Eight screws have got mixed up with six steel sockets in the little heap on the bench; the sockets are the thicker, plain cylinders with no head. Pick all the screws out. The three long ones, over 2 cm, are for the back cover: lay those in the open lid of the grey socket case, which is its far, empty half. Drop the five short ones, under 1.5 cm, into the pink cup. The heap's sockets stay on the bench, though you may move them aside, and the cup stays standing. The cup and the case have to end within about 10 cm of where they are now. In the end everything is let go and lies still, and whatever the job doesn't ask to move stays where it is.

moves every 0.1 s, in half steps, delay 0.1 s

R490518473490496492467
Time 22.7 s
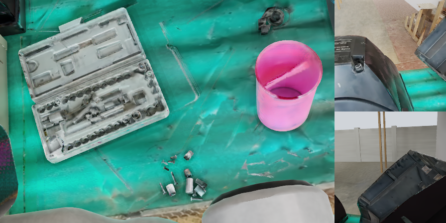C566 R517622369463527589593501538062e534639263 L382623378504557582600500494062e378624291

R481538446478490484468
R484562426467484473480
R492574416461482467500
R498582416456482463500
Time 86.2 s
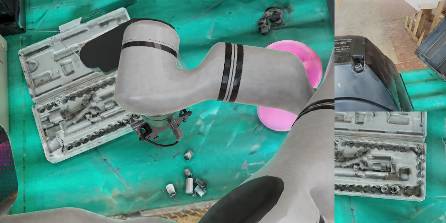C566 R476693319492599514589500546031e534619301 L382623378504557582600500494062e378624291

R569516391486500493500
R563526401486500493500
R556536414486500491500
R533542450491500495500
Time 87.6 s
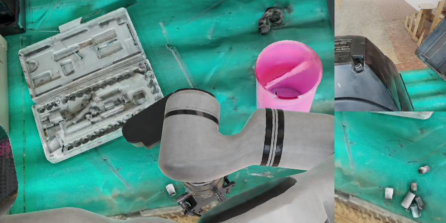C566 R491705294500600499585500552031e543625288 L382623378504557582600500494062e378624291

R491504518500486500500
R491504518500486500500
R493508513502486501500
R495514509502486501500
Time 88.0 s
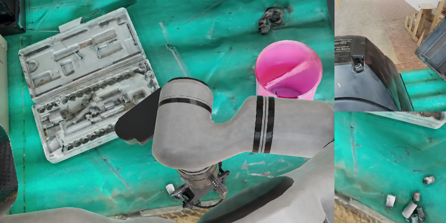C566 R489707298500600500579500561031e541624291 L382623378504557582600500494062e378624291

R499518504500492500500
R499516504
R500510500
R500510500
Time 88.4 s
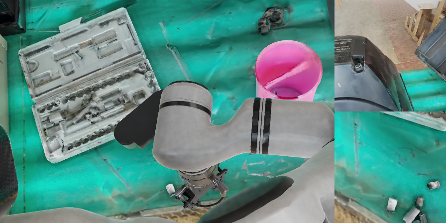C566 R489710299500600500576500565031e541624291 L382623378504557582600500494062e378624291

R500512500
R499512497
R499510497
R500508500
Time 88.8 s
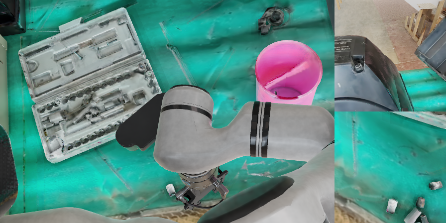C566 R489712299500600500576500565031e541625291 L382623378504557582600500494062e378624291

R500506500
hold
R498502499500500500477
R500502500500500500477
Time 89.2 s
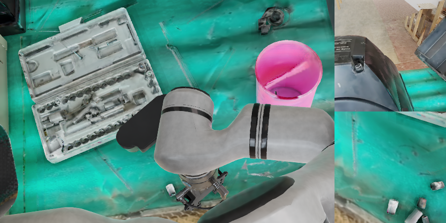C566 R489713299500600500576500565026e540625290 L382623378504557582600500494062e378624291

R500500500500500500487
R500500500500500500495
R502500501500500500495
R502500501500500500495
R500482500500500500504
R502464501
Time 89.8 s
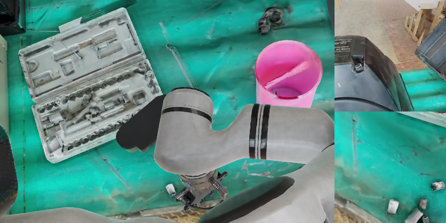C566 R489713298500600500576500565013e541625290 L382623378504557582600500494062e378624291

R511458512
R522460523
R534478535
R540498542
